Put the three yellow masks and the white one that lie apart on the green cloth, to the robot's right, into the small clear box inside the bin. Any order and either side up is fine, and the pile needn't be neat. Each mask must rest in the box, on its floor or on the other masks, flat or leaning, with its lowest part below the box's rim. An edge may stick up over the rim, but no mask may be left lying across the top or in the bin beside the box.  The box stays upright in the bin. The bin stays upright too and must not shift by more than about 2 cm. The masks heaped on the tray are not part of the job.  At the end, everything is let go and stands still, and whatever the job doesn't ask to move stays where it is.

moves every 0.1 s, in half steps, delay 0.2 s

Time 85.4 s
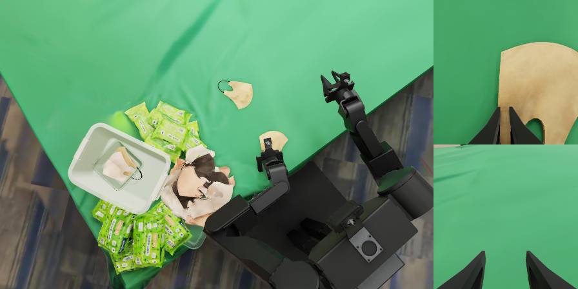C583 R603820359465538586593501537041e670830266 L548857289488585552598501522008e499808221

L506486500502502499492
L504472501
L498434508506506500492
L490400516514510501492
L473360533524514502492
L470346536527516500492
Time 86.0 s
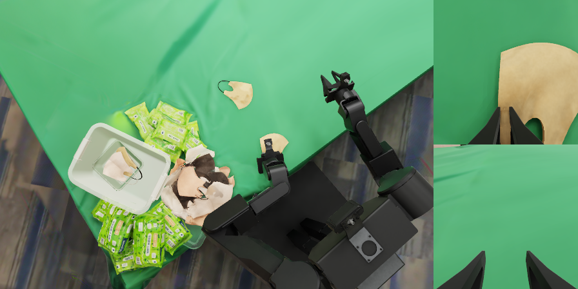C583 R603820359465538586593501537041e670830266 L547851287488586550598502519008e496803222

L471350534527514499492e450440487
L478360530526514496492e459452482
L484392523523508498492
L490418516517506498492
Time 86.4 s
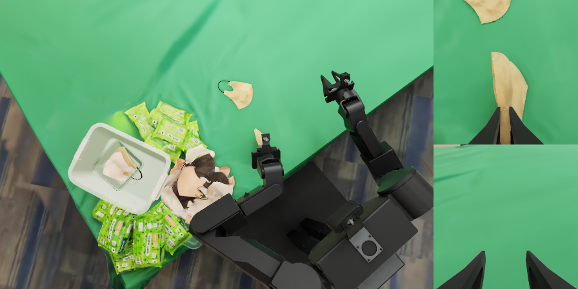C583 R603820359465538586593501537041e670830266 L540828292492580560599502511008e487792222

L501446513513506497492
L504464507509502496492
L505470505509502498492
L506470508509502498492
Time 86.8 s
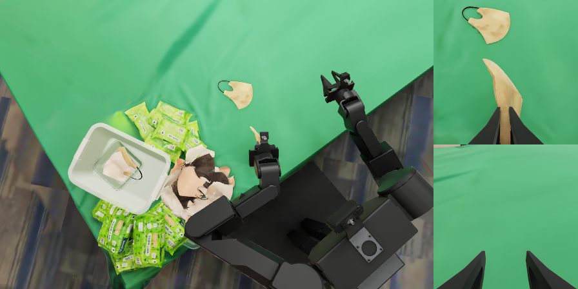C583 R603820359465538586593501537041e670830266 L538822294493577563600501509008e484789220

L506470508509502498492
L506470508509504498492
L504476507509502498492
L501486504
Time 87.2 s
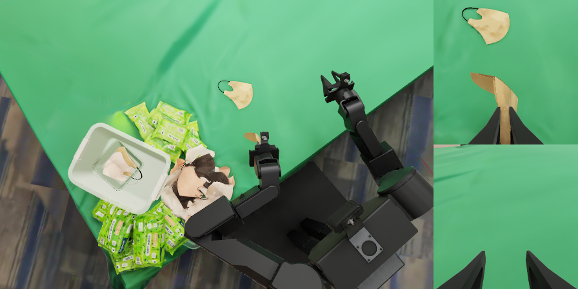C583 R603820359465538586593501537042e670830266 L539820294494576564600501508008e484788220

L502494500
L502496500
hold
hold
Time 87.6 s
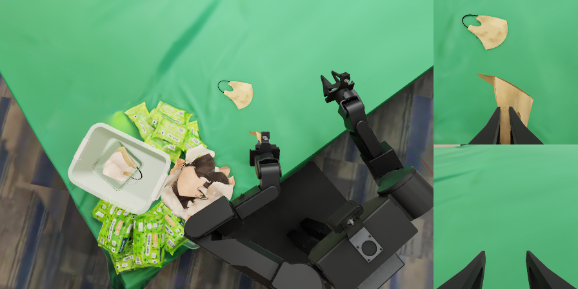C583 R603820359465538586593501537042e670830266 L539818294495575566600500508008e484788220

hold
hold
hold
hold
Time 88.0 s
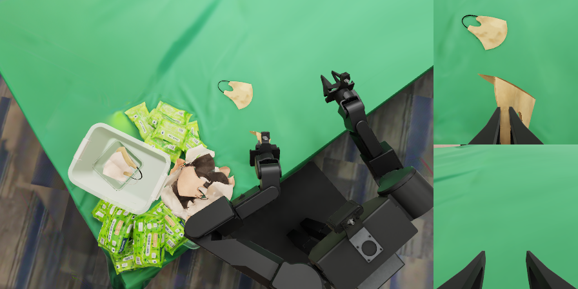C583 R603820359465538586593501537042e670830266 L539818294495575566600500508008e484788220

hold
hold
hold
hold
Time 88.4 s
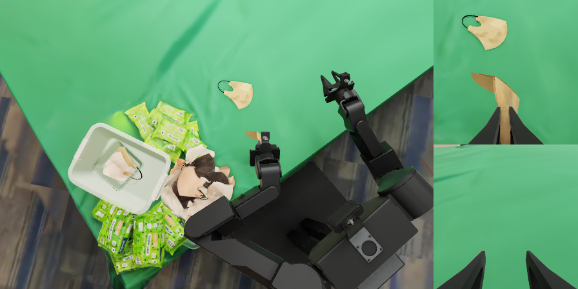C583 R603820359465538586593501537042e670830266 L539818294495575566600500508008e484788220

hold
hold
hold
hold
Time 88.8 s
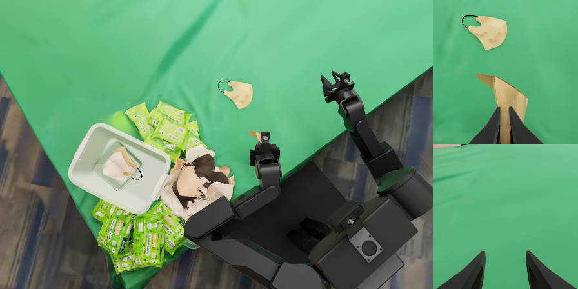C583 R603820359465538586593501537042e670830266 L539818294495575566600500508008e484788220

hold
hold
hold
hold
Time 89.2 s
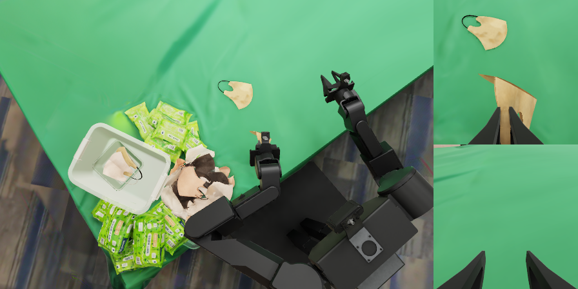C583 R603820359465538586593501537042e670830266 L539818294495575566600500508008e484788220

hold
hold
hold
hold
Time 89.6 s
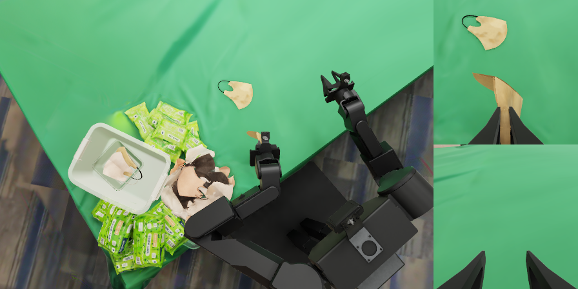C583 R603820359465538586593501537042e670830266 L539818294495575566600500508008e484788220

hold
hold
hold
hold
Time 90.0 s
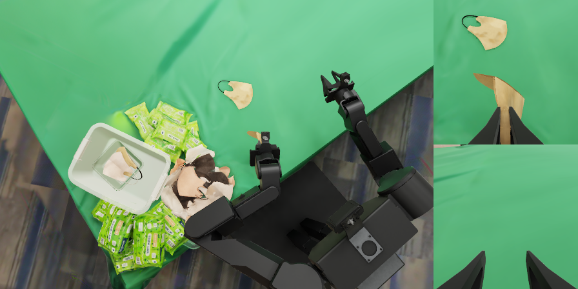C583 R603820359465538586593501537042e670830266 L539818294495575566600500508008e484788220

hold
hold
hold
hold
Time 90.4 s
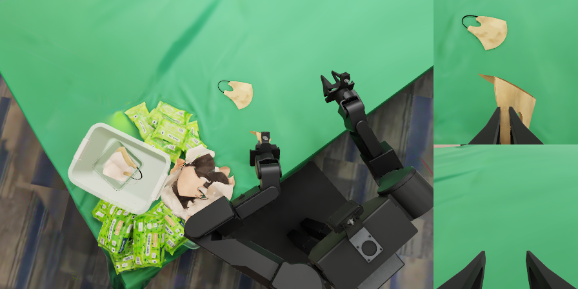C583 R603820359465538586593501537042e670830266 L539818294495575566600500508008e484788220

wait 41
L486492499500498500492
L474486496500494500492
L439464489502484500492
L414450483504478501492
L386430480506472501492
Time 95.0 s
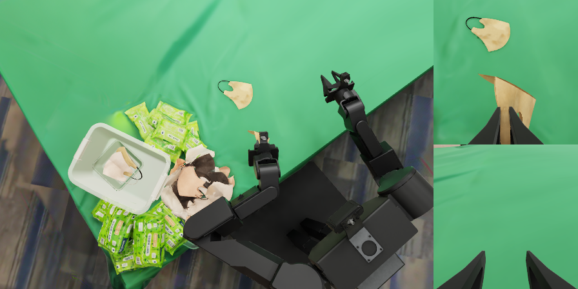C583 R603820359465538586593501537042e670830266 L535815294492575566599500512008e481785217

L374424477506468501492
L368418475507468504492
L370420474507468504492
L369420473507466504492
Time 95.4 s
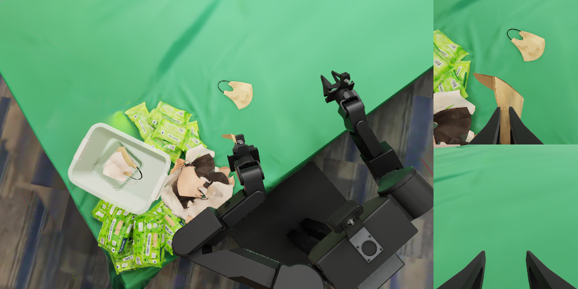C583 R603820359465538586593501537042e670830266 L511801290477572566595500532008e474776207

L368420475505466503492
L357430479503464503492
L346440480502460500492
L339458483500460500492
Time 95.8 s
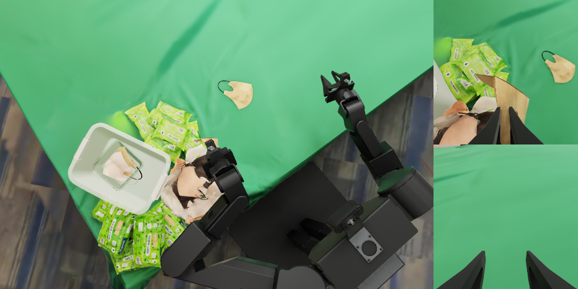C583 R603820359465538586593501537042e670830266 L487785285462568563586500551008e468765196

L336468488498460500492e493458469
L334484489495458495492e495466486
L329488490495458497492
L331502491496460493492
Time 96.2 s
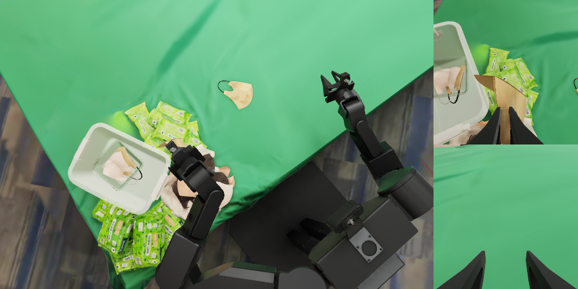C583 R603820359465538586593501537042e670830266 L458777283449569552572500570008e467758190

L333504491494460492492
L337498494496460493492
L343500500496462491492
L353532494495462486492
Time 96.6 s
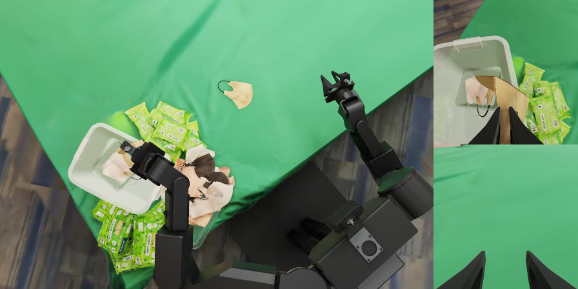C583 R603820359465538586593501537042e670830266 L427776282440572536553502585008e467754194

L362562490494464482492
L412610490493474480492
L451638490491482477492
L479656493489492477492
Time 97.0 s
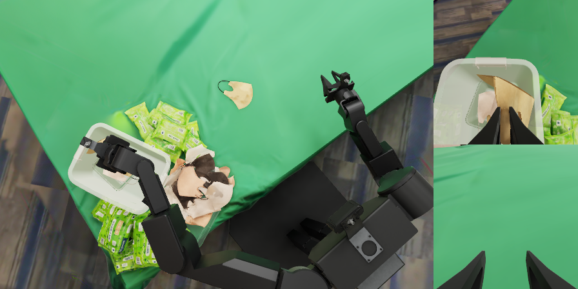C583 R603820359465538586593501537042e670830266 L403784284440577523537500593008e469753207

L490666491489492477492
L497644489492492484492e525554548
L496622484494492490492e523548539
L500592485498494491492
